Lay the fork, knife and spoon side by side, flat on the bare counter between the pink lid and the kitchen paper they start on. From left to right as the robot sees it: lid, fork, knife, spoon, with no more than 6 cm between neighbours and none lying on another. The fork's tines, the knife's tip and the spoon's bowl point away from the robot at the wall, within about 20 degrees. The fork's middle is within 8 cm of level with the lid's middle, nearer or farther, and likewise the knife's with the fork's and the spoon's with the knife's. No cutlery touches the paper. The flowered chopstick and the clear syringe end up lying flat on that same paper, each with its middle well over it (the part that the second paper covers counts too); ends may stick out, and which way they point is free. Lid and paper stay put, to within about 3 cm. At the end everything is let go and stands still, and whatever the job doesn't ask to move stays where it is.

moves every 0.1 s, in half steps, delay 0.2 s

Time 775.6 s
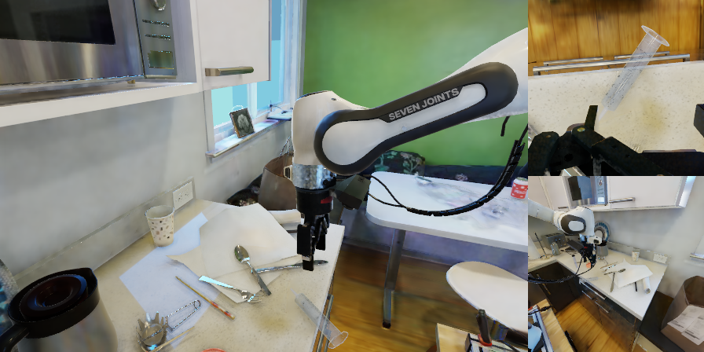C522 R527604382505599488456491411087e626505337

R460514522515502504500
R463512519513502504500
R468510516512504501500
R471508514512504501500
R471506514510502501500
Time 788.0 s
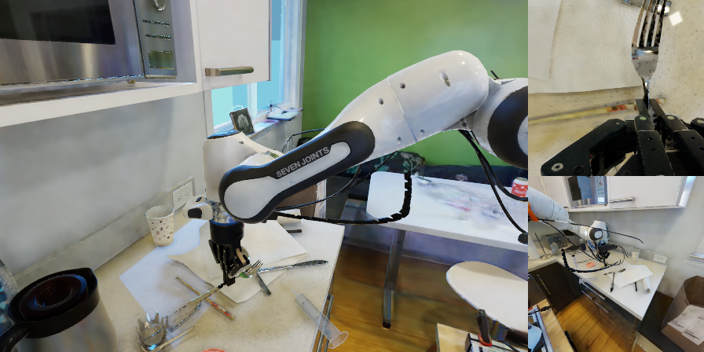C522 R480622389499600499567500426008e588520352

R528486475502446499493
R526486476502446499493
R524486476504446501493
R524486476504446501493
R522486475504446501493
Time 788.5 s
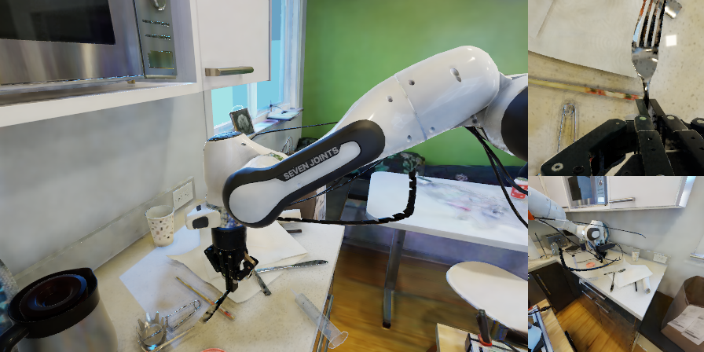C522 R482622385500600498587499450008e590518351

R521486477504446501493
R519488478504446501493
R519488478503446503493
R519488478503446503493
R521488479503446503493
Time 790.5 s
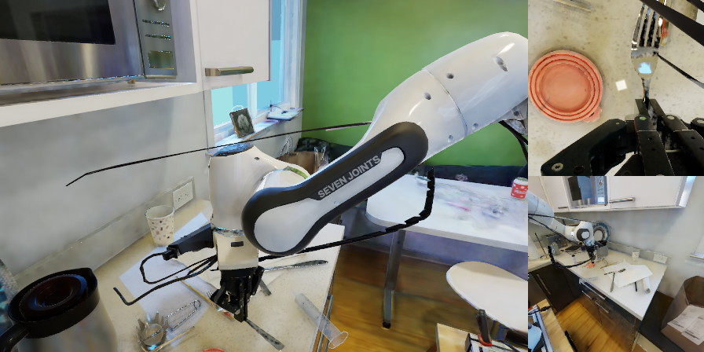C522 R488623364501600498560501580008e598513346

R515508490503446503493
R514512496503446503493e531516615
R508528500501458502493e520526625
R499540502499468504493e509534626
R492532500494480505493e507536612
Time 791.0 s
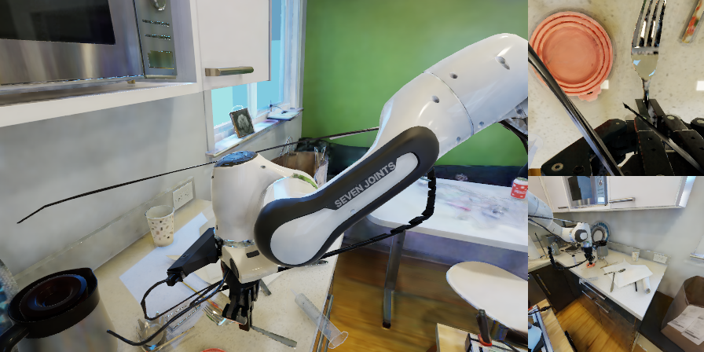C522 R491625361502600501534498594008e600513350

R487532496492494506493
R485532494493502504493
R488532490497504503493e493532560
R492526491e495530555
R492516491499506502493
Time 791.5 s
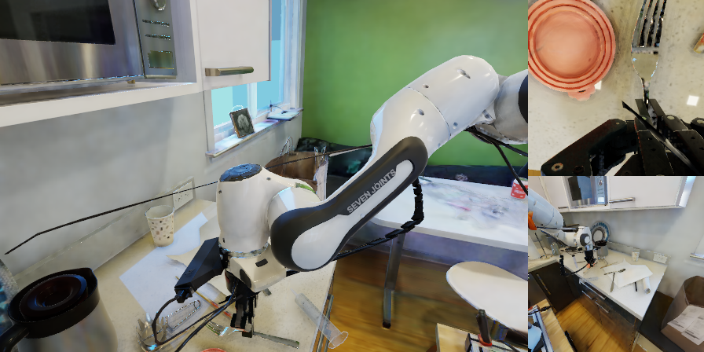C522 R492631362501600500520500598008e601518365

R495516494498508501493
R499518498498508499493
R498518499500506500493e498526541
R498520499502506501493e497530545
R499516498500506500493
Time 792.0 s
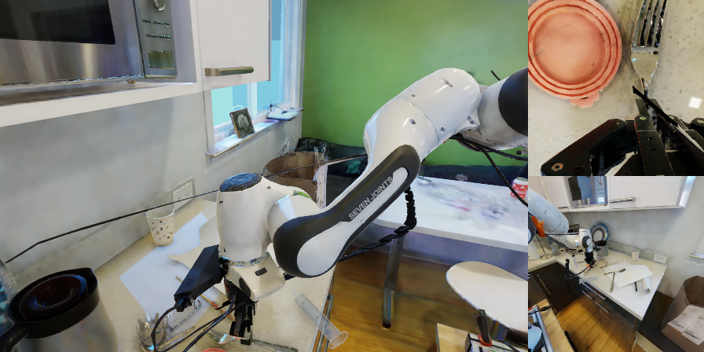C522 R491635362500600500520500598008e600521371

R503512497499508498493
R505506497499508498493
R505502497501508496493
R505502497501506496493
R504502499501506496493
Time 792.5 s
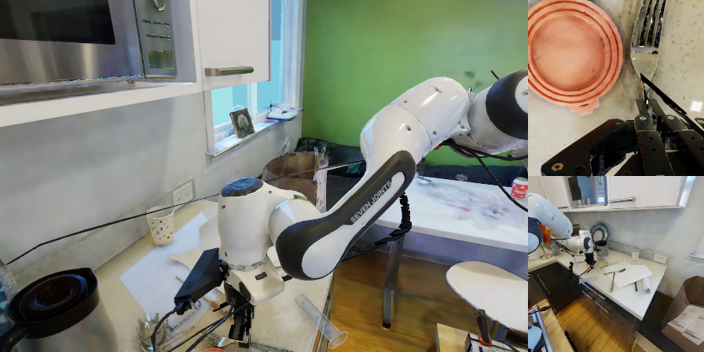C522 R490637362499600499520501598007e600524376

hold
hold
hold
hold
hold
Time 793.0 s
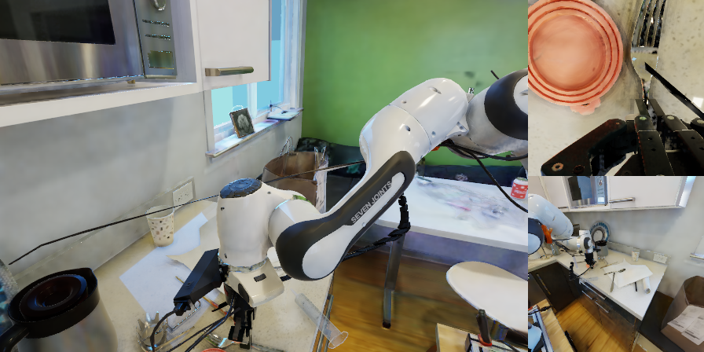C522 R491637361500600500523500597007e600525377

hold
hold
hold
R500500500500500500514
R500500500500500500513
R500500500500500500512
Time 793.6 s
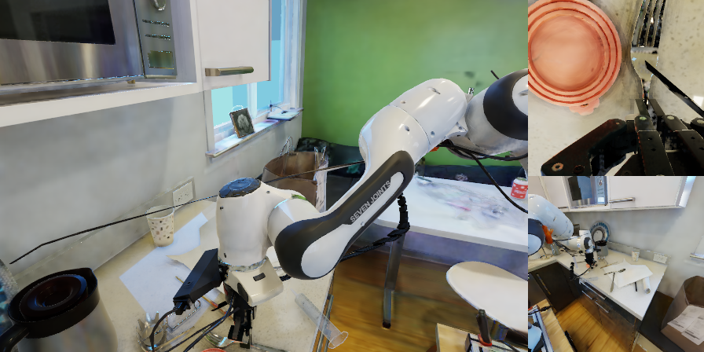C522 R491637361500600499523500597008e600525377

R500496500e505512518
R498484499e509510519
R498470499
R496454499
R498444501
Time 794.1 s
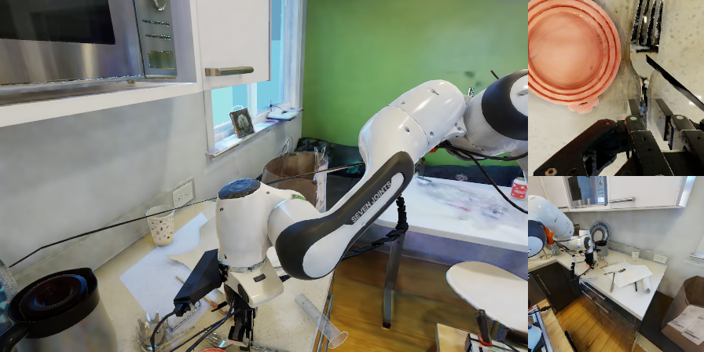C522 R491637361501600500523500597020e600526378

R487424515499512502500e519496507
R478410527500522500500e513496504
R461424547498528501500
R450444558496530501500
R452468551494526500500
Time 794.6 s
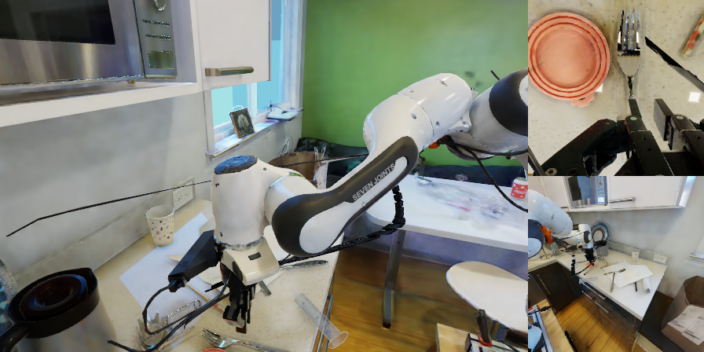C522 R489626365500600502529498596020e602526379

R446488551494526500500
R440498549494526498500
R444500544494522498500
R438500549496524499500
R437498551496524501500
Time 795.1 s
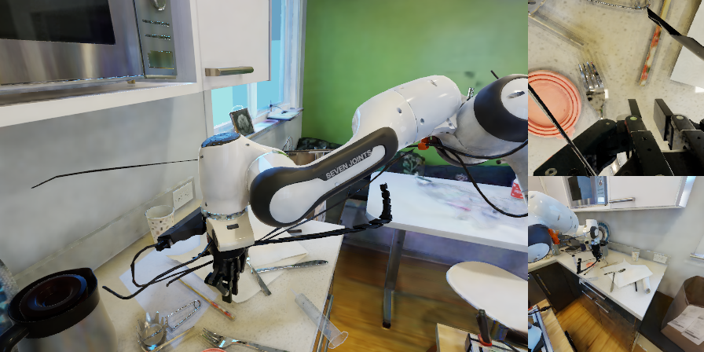C522 R482620376500600502543498590020e599528381

R440498549498522501500
R452496536498516501500
R459502528498514499500
R464506523500512500500
R467510522500510500500
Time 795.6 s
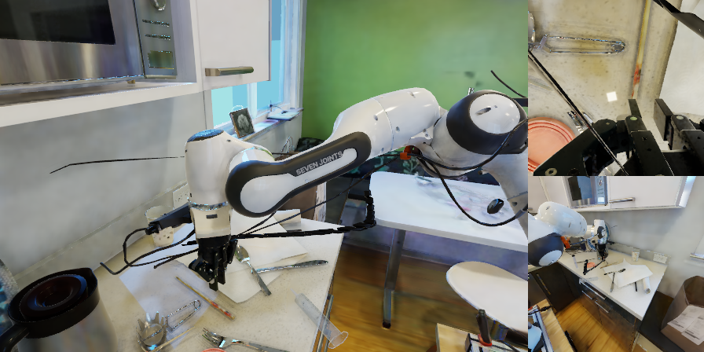C522 R473621386500600500556500583020e591535383

R470508518501508502500
R473506515499508502500
R475502514501508502500
R476502512501506502500
R476500512501506502500
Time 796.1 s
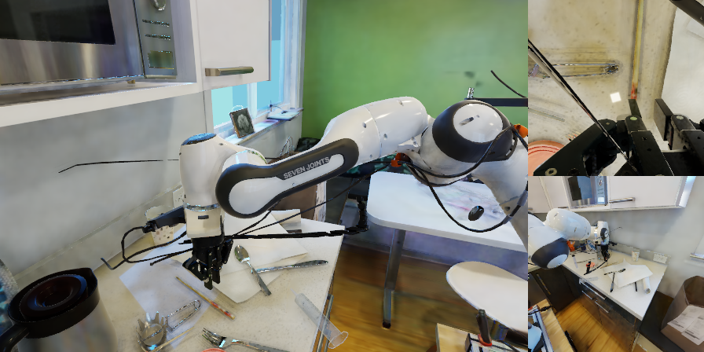C522 R469624391501600499561500579020e587539384

R478500510
R481496507
R484494504
R487492500
R488490499
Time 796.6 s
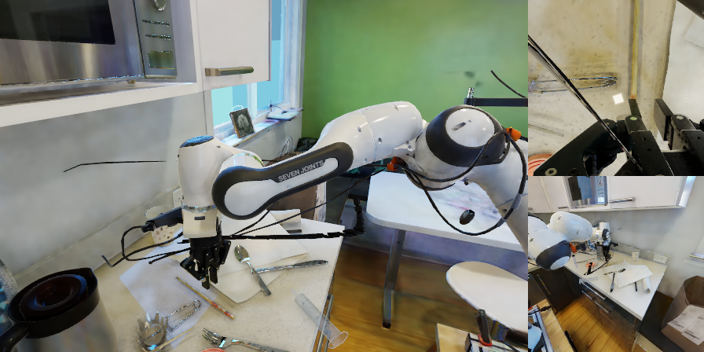C522 R467626393500600499564500577020e585541384

R490492499
R494494498
hold
hold
R503498503
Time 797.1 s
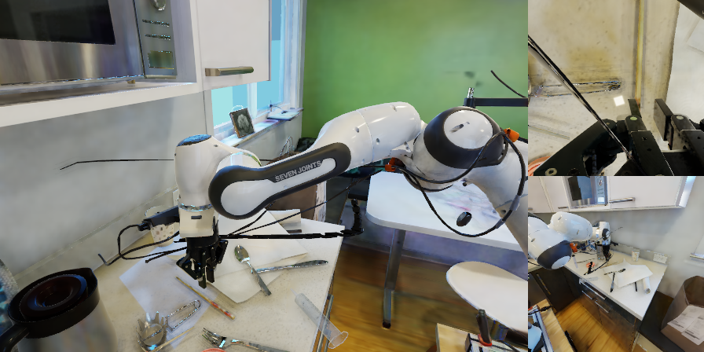C522 R465625393500600500564500577020e584542383

R504498501
R504498501
R504498499
R504498499
R504498499
R504498499
R504498499
R512520493500500500506
R518536487500500500506
R523550484
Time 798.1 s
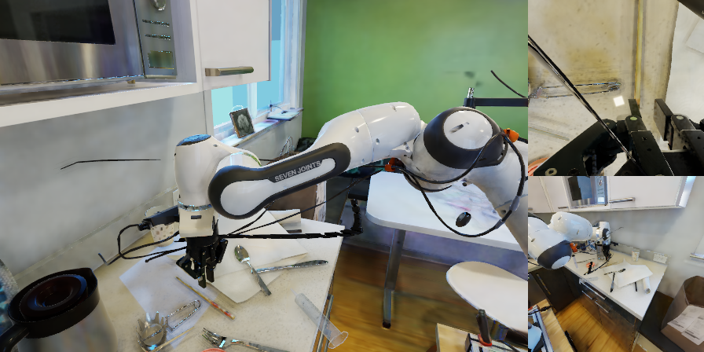C522 R465625393500600500564500577020e584542383

R521552485
R514540489
R506534493
R501528498
R496526501503502505500
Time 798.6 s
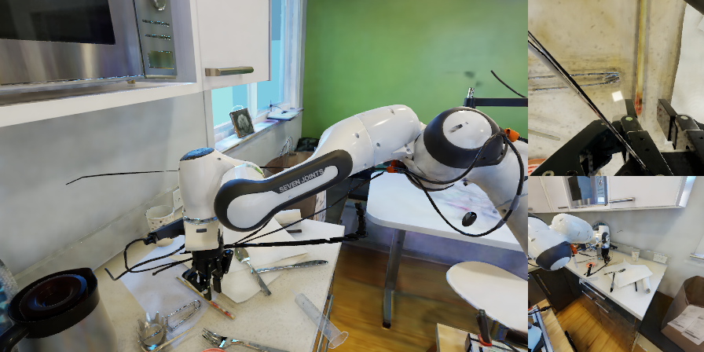C522 R469633391502600499564500577026e585542384

R494526500503500505500
R492526500503500505500
R490528499502500507500
R488528499502500507500
R487524496502500507500
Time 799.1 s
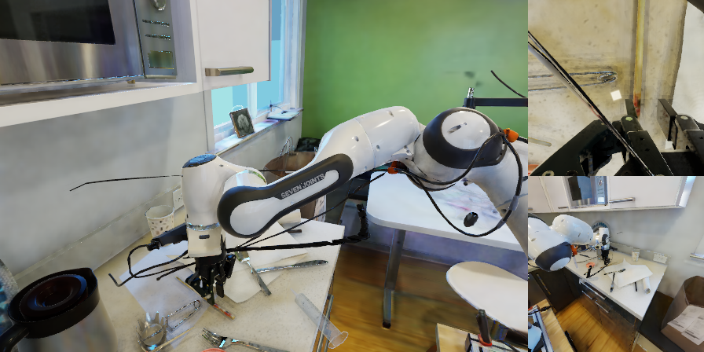C522 R471636391503600499564499577026e586542385

R487518496502500507500
R485514496500502506500
R485512496500502506500
R485512496500500506500
R485512496500500506500
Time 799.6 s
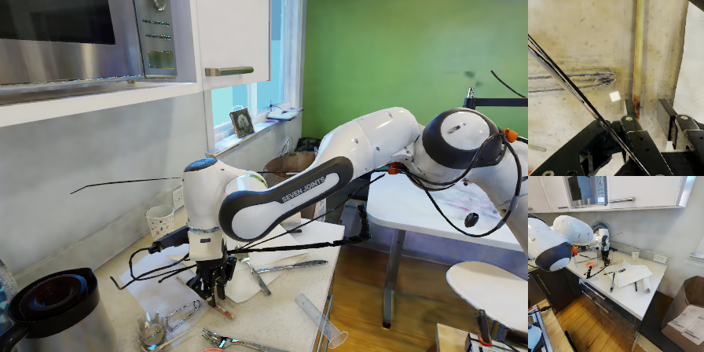C522 R471638391503600500564498577026e586542385

R487512496
R491510495
R495506496
R497502497
hold
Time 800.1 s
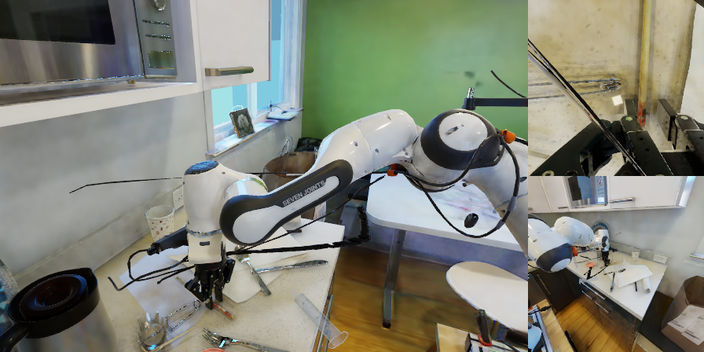C522 R469639391501600500564500577026e585543385

hold
hold
R501498498500500500473
R500498500500500500473
R500498500500500500477
R500498500500500500488
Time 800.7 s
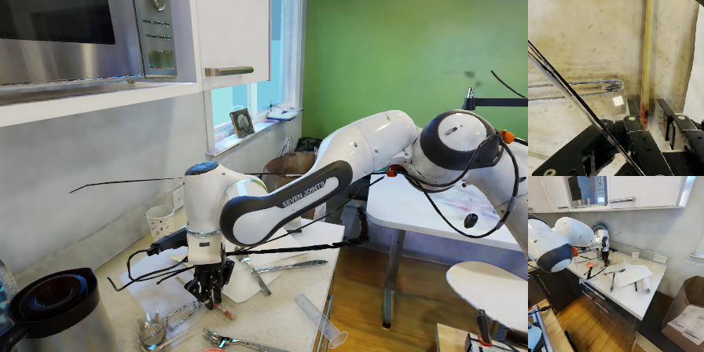C522 R469639391500600500564500577023e585543386

R502500501500500500494
R502500501500500500494
R502500501500500500494
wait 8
R500470500
R500440500
R510408507502510501494
R526388518502518499494
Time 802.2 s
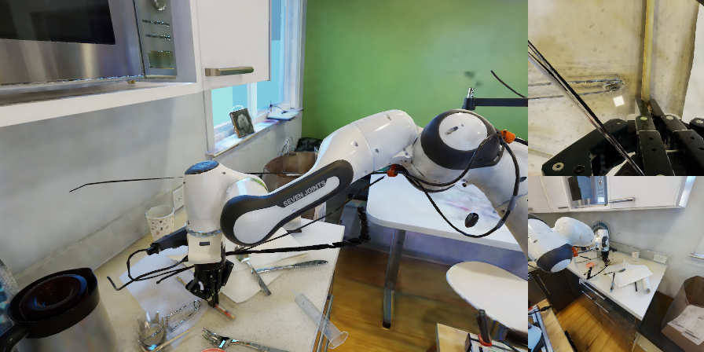C522 R469638390499600500564501577006e586543386

R553398532505524497494
R574420538503526497494
R578450533502522494494
R588480534502522494494
R592500533501522496494e562438472
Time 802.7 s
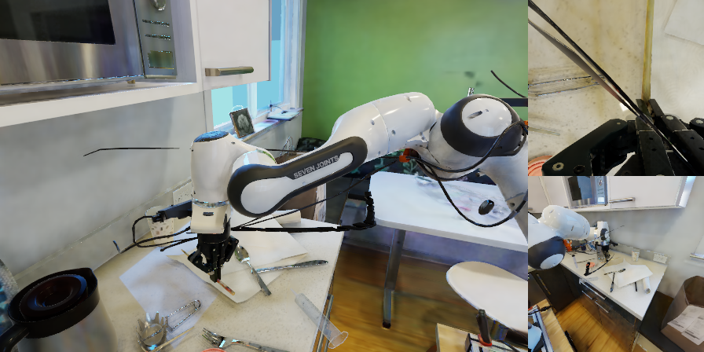C522 R472623395496600502572502569006e593536385

R580508527501520498494e555444470
R567528521502522501494
R554538516504522501494
R541546510504520501494
R531536507502516499494
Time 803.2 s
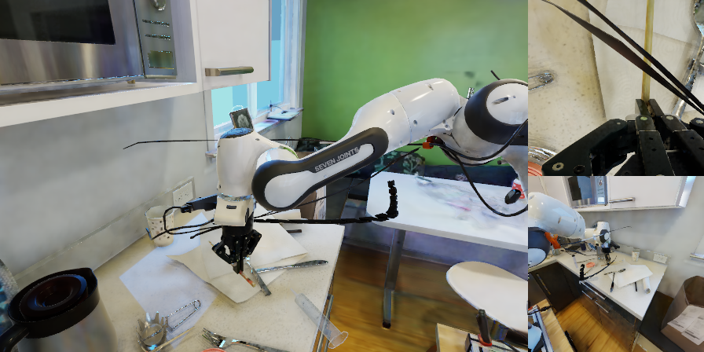C522 R485624402497600503580501560006e602530384

R521530506502510499494
R512522508504506499494
R506520508
R504516509
R501516511
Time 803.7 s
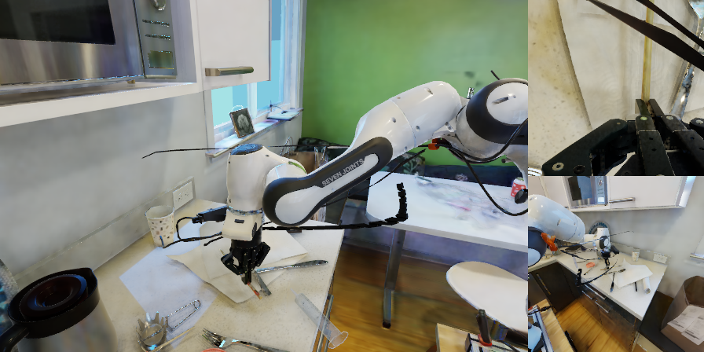C522 R489632402497600503584501554006e603529384

R499514510
R495516509
R495516509
R493514508
R493508508
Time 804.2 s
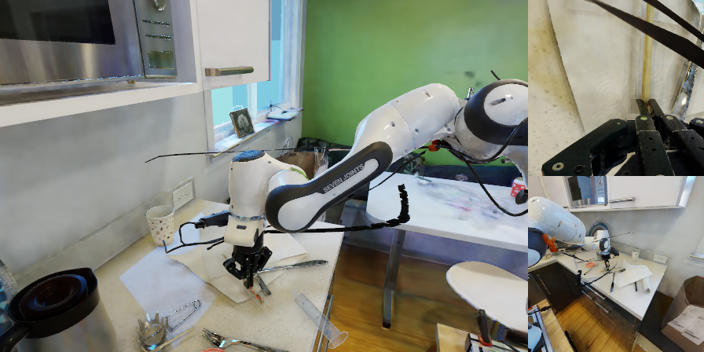C522 R490636403497600503584501554006e603529385

R491504508
R491502508
R491502508
R491502508
R492500506
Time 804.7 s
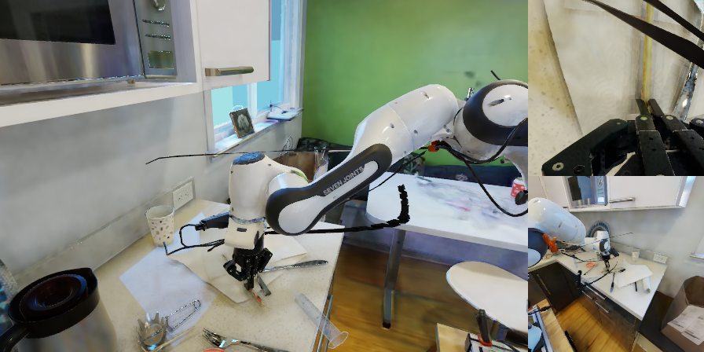C522 R490637403497600504584500554006e603530385

R494498507
R496494505
R498494506
R501494504
R503496503
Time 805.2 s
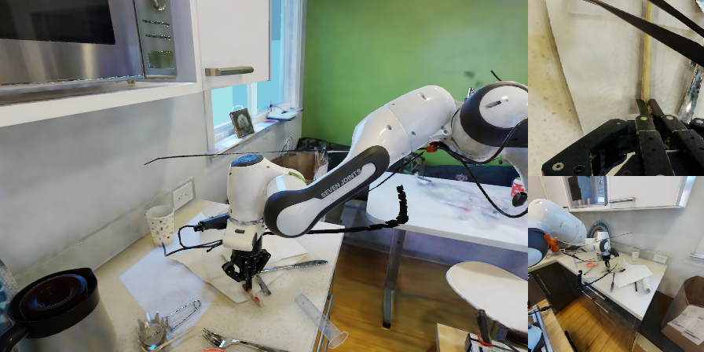C522 R489638403497600505584500553006e602530384

R504498501
R504500499
R504500499
R504500499
R504500499
R504500499
R505500497
R505500497
R505500497498500499514
R505500497498500499509
R505500497498500499508
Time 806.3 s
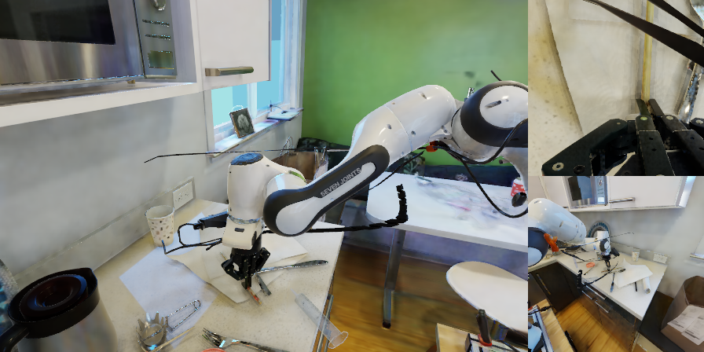C522 R489637404497600505585500553006e602530384

R505498497
R505486497
R503472497
R503456497
R502442492
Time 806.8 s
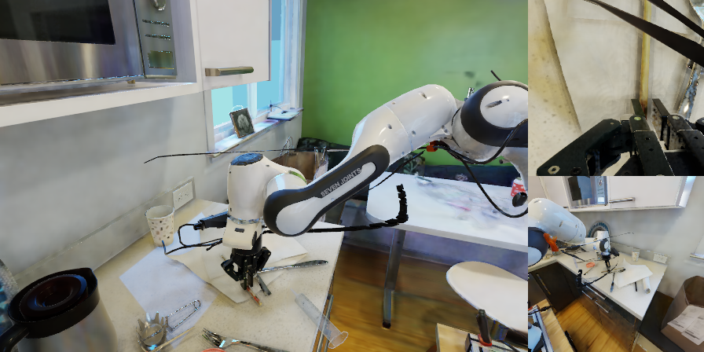C522 R489637404497600505585500553015e602530384

R503420505494502500500
R503406518492504500500
R504420543490506499500
R504444557490506499500
R504468559490504499500
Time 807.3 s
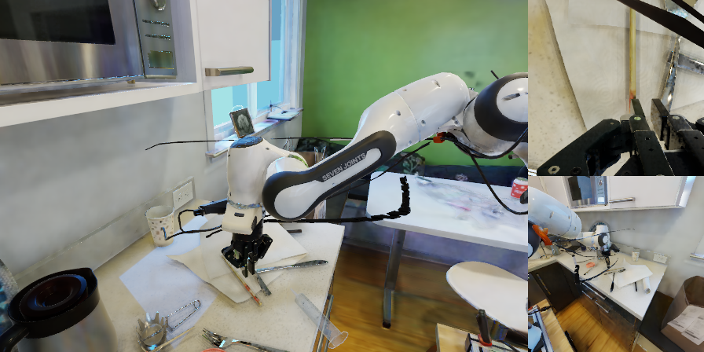C522 R490628405498600506586498551015e604526381

R500486542489502501500
R495504532487500502500
R491516522487500502500
R490522520485498502500
R487522517487498502500
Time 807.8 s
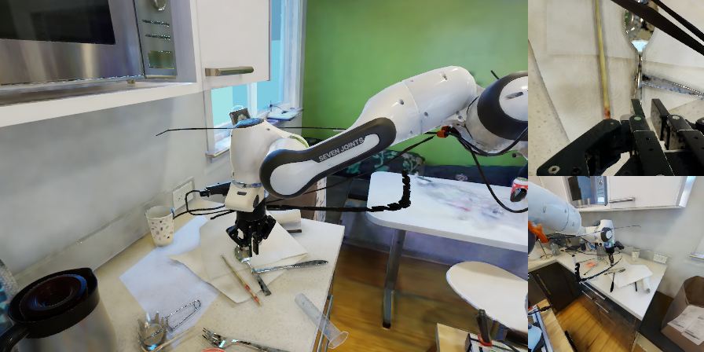C522 R493620415500600507588496547015e605525381

R485522516487498502500
R483520514489498503500
R483518514489498501500
R483518514489498501500
R484514512491498502500
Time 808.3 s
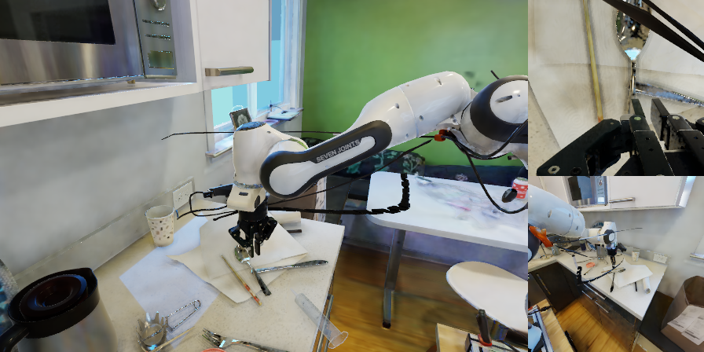C522 R494623418501600504589497545015e605527383

R483512510491496502500
R484510506493496502500
R482508503493496502500
R482508503493496502500
R482508503493496502500
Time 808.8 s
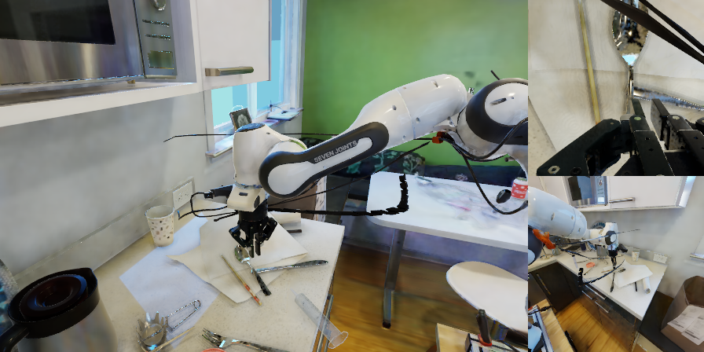C522 R494624420501600503590498545015e604529384

R484508504493496502500
R489506503495498503500
R493504502
hold
hold
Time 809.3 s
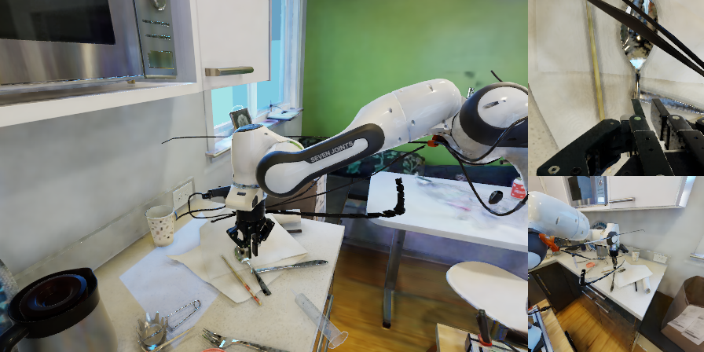C522 R492625420500600500589500546015e603531386

R501494496
R503494497
R505496497
R504496499
R504496499
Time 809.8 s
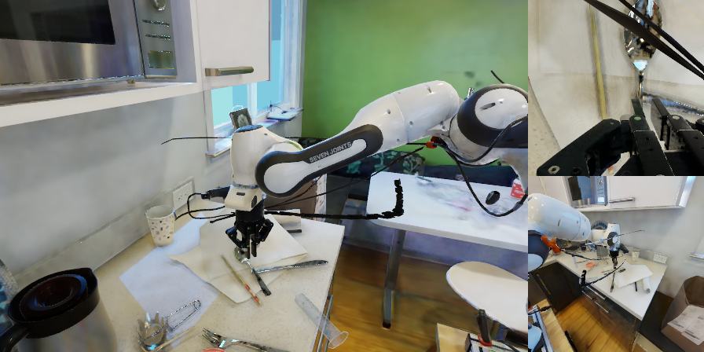C522 R491626420500600499589501546015e603532387

R504496499
R504496499
R506496500
R506498500
R506500500
R507502498
R505504497
R504502499
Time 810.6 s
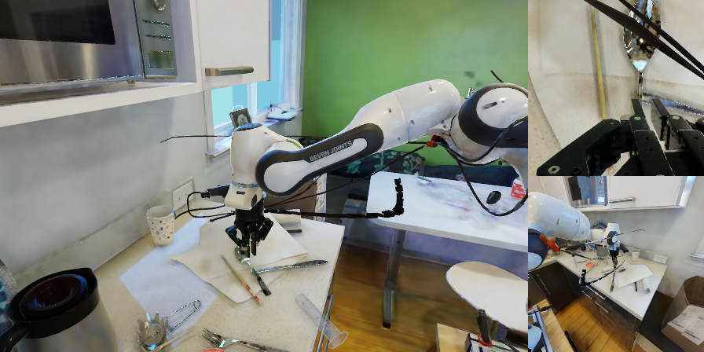C522 R491625420500600500589500546015e603531386

hold
hold
hold
hold
hold
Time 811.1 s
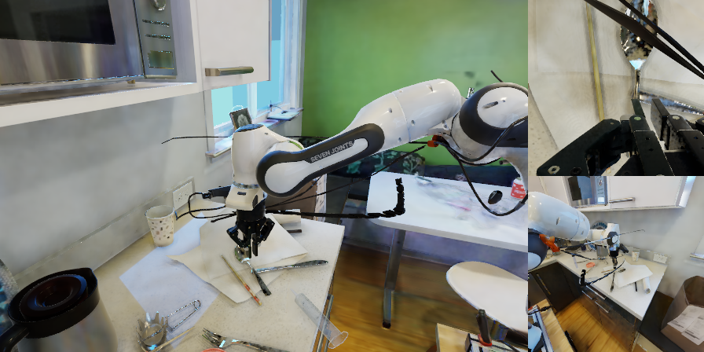C522 R492625420500600500589500546015e603531386

R498518501500500500517
R497532503500500500517
R496542507500500500514
R491540510
R486540511
R481538509
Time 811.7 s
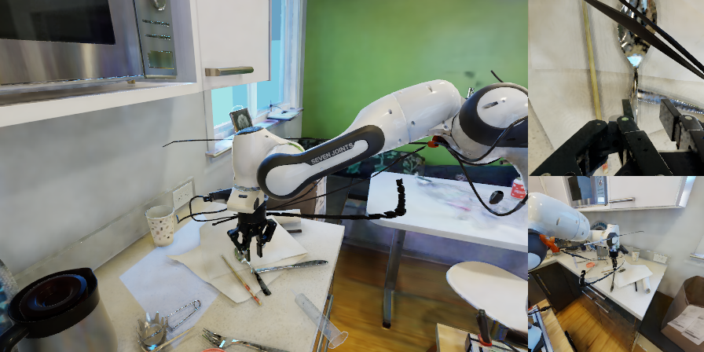C522 R493627420502600500589499546032e604531387

R481538509
R479538508
R478538510
R478538510
R478538510
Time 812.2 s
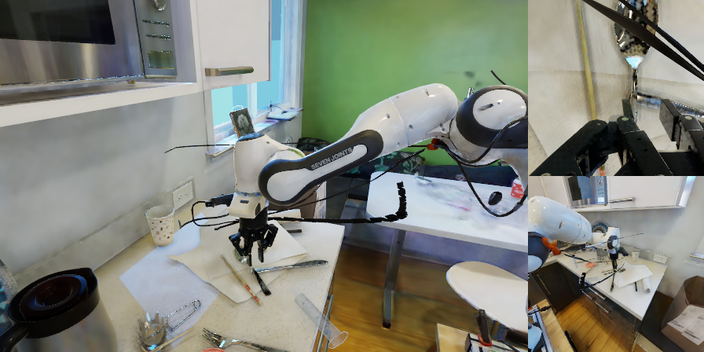C522 R494631420502600498589499546032e604532388

R478532510
R478526510
R478520510
R478518510
R481516507
